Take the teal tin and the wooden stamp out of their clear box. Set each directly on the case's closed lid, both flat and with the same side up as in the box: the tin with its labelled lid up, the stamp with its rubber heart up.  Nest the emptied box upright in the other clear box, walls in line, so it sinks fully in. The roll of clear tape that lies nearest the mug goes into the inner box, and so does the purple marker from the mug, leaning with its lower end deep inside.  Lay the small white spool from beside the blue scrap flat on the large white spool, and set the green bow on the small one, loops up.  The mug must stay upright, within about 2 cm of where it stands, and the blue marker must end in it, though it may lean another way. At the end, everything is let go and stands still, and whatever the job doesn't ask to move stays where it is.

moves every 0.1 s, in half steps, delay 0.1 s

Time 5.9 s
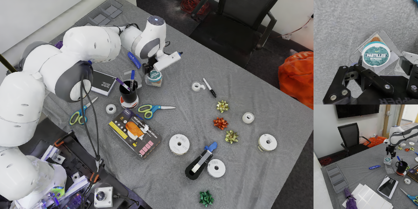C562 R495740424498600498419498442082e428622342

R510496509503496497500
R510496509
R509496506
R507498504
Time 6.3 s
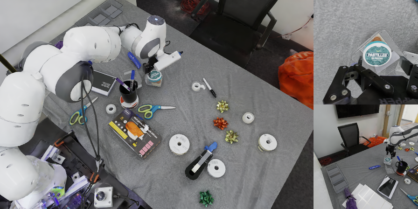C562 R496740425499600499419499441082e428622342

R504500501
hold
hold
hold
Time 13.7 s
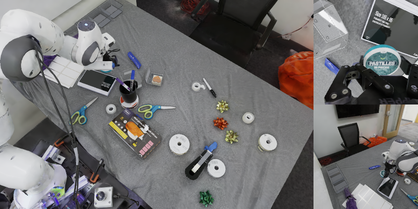C562 R426741432502599515400501505078e399602339

R429494448504516501490
R438494452504514501490
R444494454504514499490
R447494457502512501490
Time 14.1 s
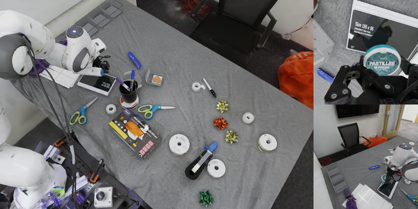C562 R417744428503599517401500514078e394600338

R456490463502508501490
R467492468
R478494473
R484496475
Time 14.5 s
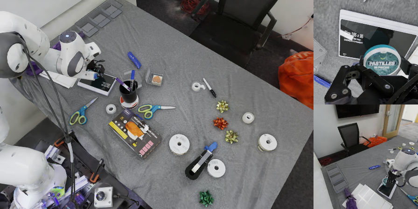C562 R411746425503598518402500518078e392599338

R485500477
R484502481
R482506483
R483506485
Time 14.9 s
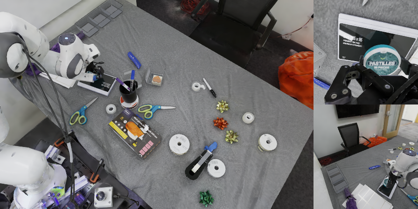C562 R410747424504598518402500519078e391599338

R485504488
R489502489
R488498491
R488496491
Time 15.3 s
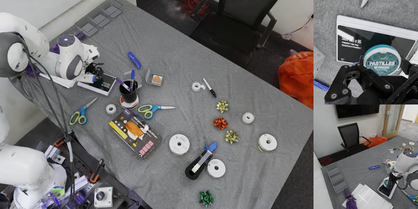C562 R410748423504598518402500519078e391600339

R488494491
R490494491
R490494491
R492494492
R493492494
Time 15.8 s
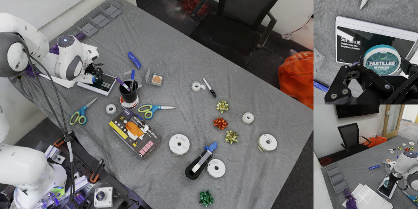C562 R409749423504598518402500519078e391600339

R495492495
R499490498
R501492498
R501496498
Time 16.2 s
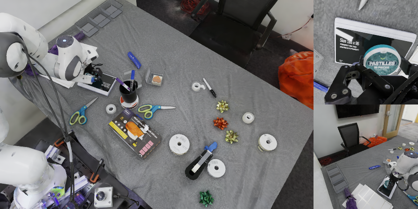C562 R408748422503598518402500519078e391599338

hold
hold
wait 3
R503512503
R503522505
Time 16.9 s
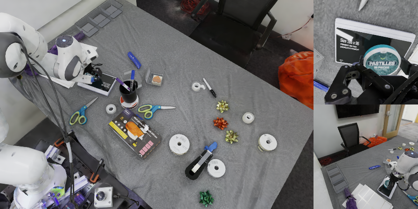C562 R408747422503598518402500519078e391599338

R503524505
R503532505
R502534507
R504536509
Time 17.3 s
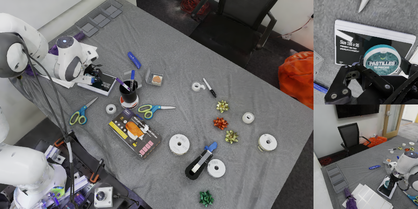C562 R408749421503598517402500519078e391600339

R505534514
R505532514
R506530516
R505530518
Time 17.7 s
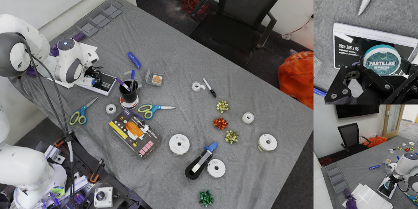C562 R408752420503599517402500519078e392601340

R505530518
R505526520
R505522520
R507518521
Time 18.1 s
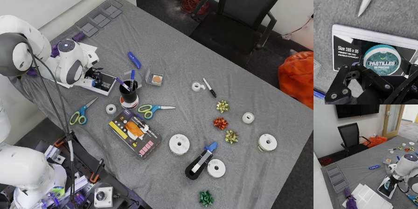C562 R408754420503599517402500519078e392602341

R507516521
R507516521
R505516518
R503514511
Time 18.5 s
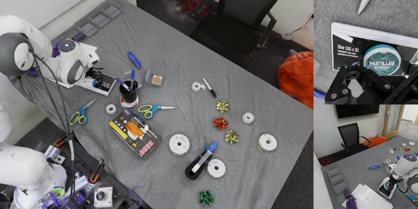C562 R408754421503598518402500519078e392603342

R502508507
hold
hold
hold
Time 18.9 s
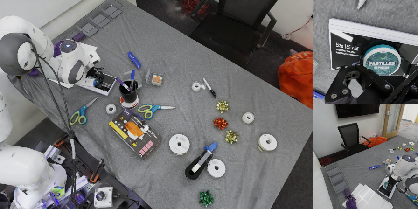C562 R409756423503598518402500519078e392605344

R499500496
R499498496
R499498496
R499498496
R499500496
R499498496
R499498496
R499498496498500499514
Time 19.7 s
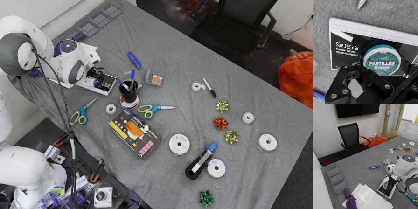C562 R409756423503598518402500518078e392605344

R499498496498500499511
R499498496498500499511
R499500496498500499505
R499500496
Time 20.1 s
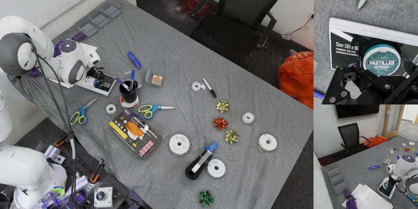C562 R409756423503598518402500518089e392605344

R499500496
hold
hold
hold
hold
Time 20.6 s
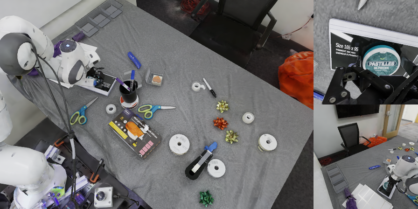C562 R408756423503598518402500518089e392605344

hold
hold
hold
hold
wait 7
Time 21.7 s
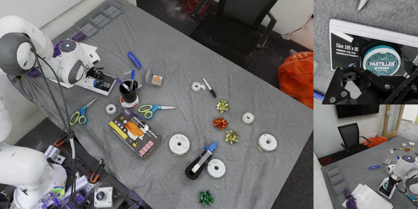C562 R408756423504598517402500518089e392604343

hold
R499476496
R498454493
R498426491
R499406489
R531400502500498500460
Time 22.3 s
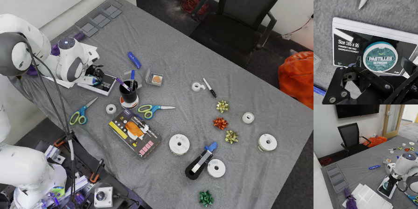C562 R408750423504598517402500518089e391601340

R563404513500494500460
R585430523498484499460
R597454530494474500469
R597474539494468500479
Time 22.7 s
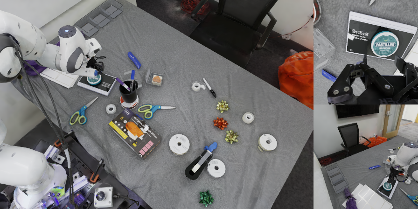C562 R416736424503599517401501516060e393595332

R568490539496474501489
R564498546496474501500
R567506551496474501500
R580508557496472501500
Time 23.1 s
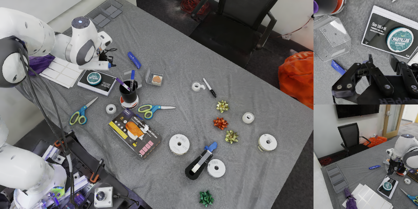C562 R428731426502599513400501505044e397595331

R569512552498476501500
R575512551498476501500
R580514550497474503500
R588512551495472503500
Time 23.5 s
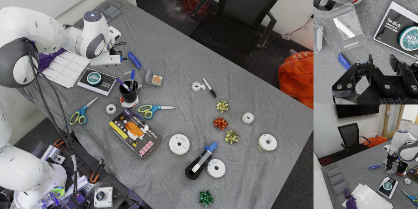C562 R439729430501599511400502494044e402598333

R574514547497476503500
R580516542498476501500
R583518539498472501500
R591518537498470501500
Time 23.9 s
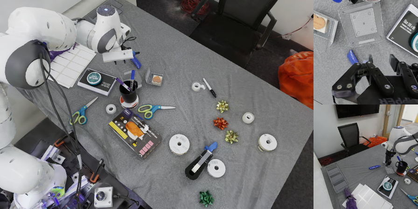C562 R450728432500600508401501484044e407601336

R576518535499476502500
R580522528499476502500
R582524520498476501500
R591524514498474501500
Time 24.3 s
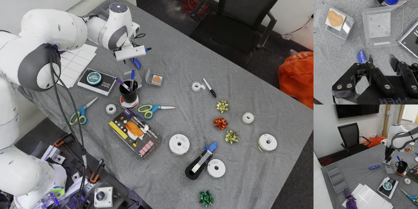C562 R462727433500600505404501474044e412605338

R576524516499478502500
R578526509499476502500
R580530503499474502500
R586530494499472502500
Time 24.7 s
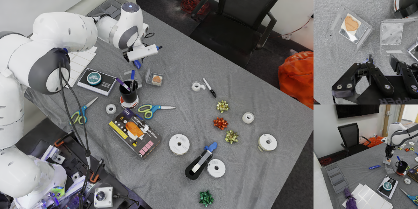C562 R474728431501600502407501464044e417609338

R570530500499476502500
R568532500499478502500
R562534502499478502500
R559534504501478502500
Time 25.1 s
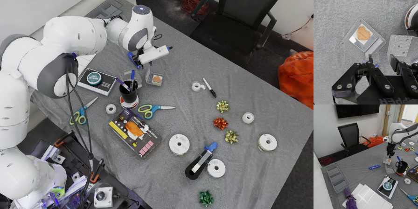C562 R485729427501600500410501456044e422612338

R555534504501480504500
R548532507501482504500
R536536512503486503500
R524540517503490503500
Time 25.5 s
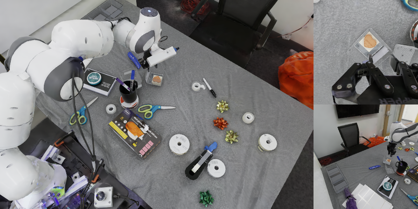C562 R492730424501600498414500449044e425615338

R516544519503492503500
R513544520505494503500
R514542518505494503500
R516542519505494503500
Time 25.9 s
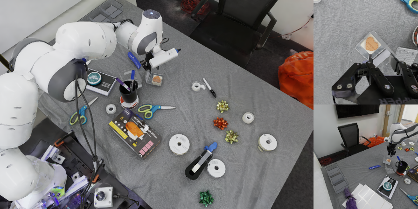C562 R493733423501600497414499448044e426617339

R518538519506494502500
R515534521508494502500
R513528522508494502500
R513526522508494502500
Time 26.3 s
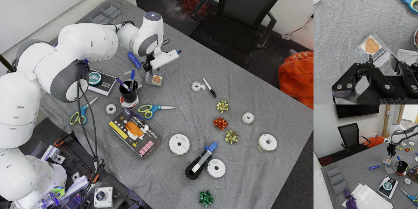C562 R494735423501600497415499448044e427618339

R510524523508494502500
R510524523508494502500
R511522522506496502500
R510518515
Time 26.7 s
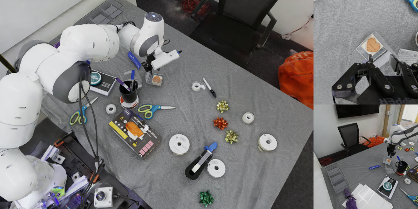C562 R494736424500600498416499446044e428620340

R505510512
R502502507
R497496503
R496494499
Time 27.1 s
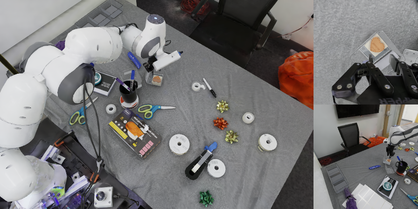C562 R496739426500600499416500446044e430622340

R497496497
R497496495
R497496495
R497496495
R497496495
R497496495
R497496495
R497510497494502500500
R496524499485504500500
R496538499485504500500
R499548502488504499500
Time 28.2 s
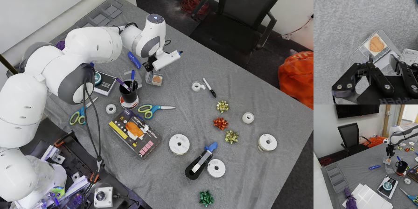C562 R495739426499600498416498446044e430623341

R505552503490504497500
R508544502492504498500
R512536503493504496500
R513530506495504497500
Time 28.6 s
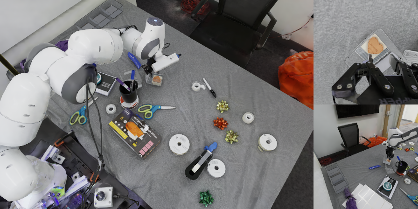C562 R494745425498600496416496446044e430626343

R513526506495502497500
R511528505495502495500
R511530505495502495500
R511530505495502495500
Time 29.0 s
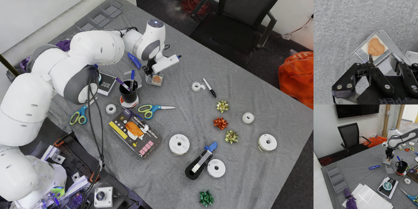C562 R494747425497600495416495447044e430628343

R513526506495502495500
R512520508497502495500
R512516508497502495500
R512512508498502493500
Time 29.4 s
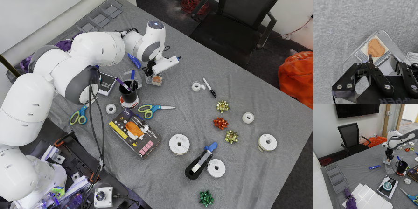C562 R494749425497600495416495447044e431630344

R513512506497502495500
R513512506497502495500
R511512505497502495500
R507510504
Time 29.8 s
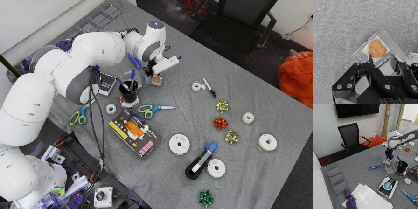C562 R495750425498600494415495447044e431630344

R503506503
hold
hold
R501496498
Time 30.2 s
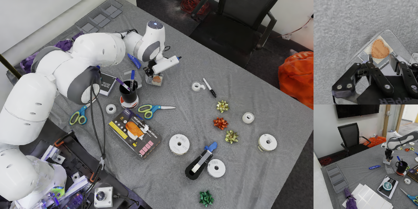C562 R495751426500600494415496448044e431632345

R499496496
R497498497
R497498497
R497498497
R497498497
R497498497
R497500497
R497504497
R497506497
R497508497
R497510497
R497512497
R497512497
R497512497
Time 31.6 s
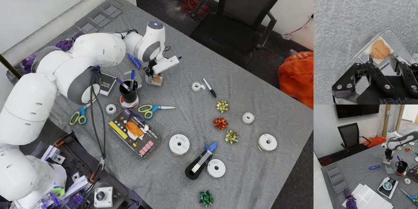C562 R496752426500600493415496448044e431633345

R498512499
R498512499
R500512500
R499512502
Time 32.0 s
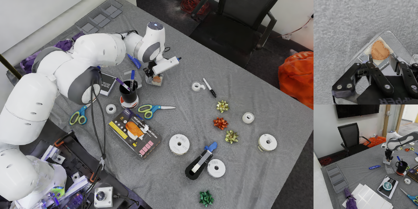C562 R495753426499600493415496448044e431633345

R499510502
R499510502
R499510502
R499510502
R499510502
R499510502
R501508502
R501506504
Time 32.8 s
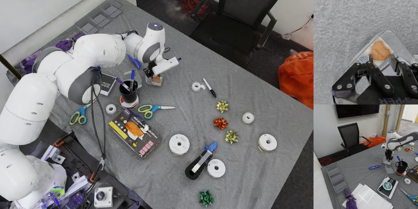C562 R495754425499600493415495448044e431633345

R503502505
R503502505
R503502505
R501502502
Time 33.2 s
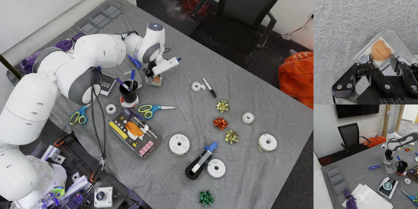C562 R495754426499600493415496448044e431633345

hold
hold
hold
hold
R500502500500500500460
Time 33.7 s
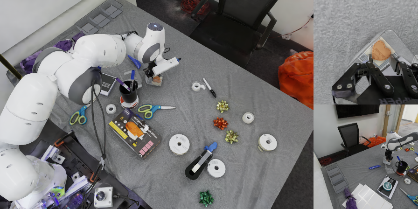C562 R495754426500600493415496448044e431634345

R500502500500500500460
R498500499500500500460
R499498498500500500460
R499498498500500500460
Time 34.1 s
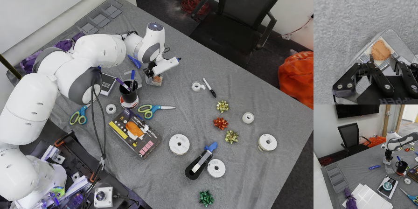C562 R495754426500600493415496447041e431633345

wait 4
R499492498
R499486498
R498478499
R496468501
R492456506
R489442511
R489426511
R487414509
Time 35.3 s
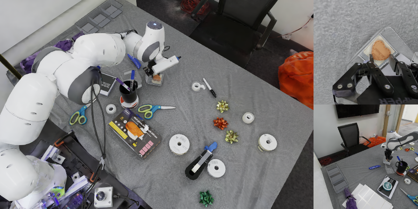C562 R495751428500600495415497447041e431632345

R487400501
R487390494493500502490
R482384491493500502490
R477382492493502502490
